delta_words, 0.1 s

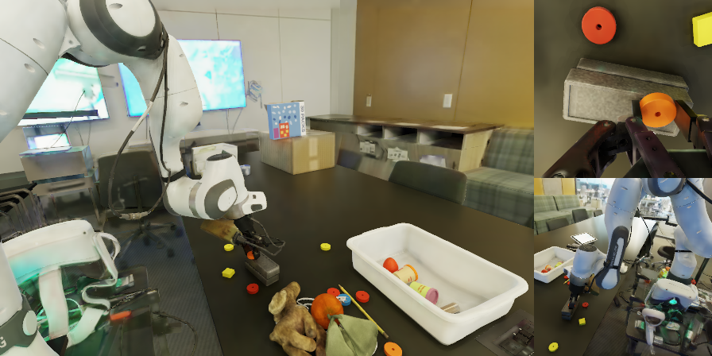R -75 477 730, 16 97 18, -75 0 66, 34. Camera 552, -2 30 95, 100 6 0

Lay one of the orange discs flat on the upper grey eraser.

R right 11 down 3 away 11 tipaway 2 cw 1 tipright 2 close 34
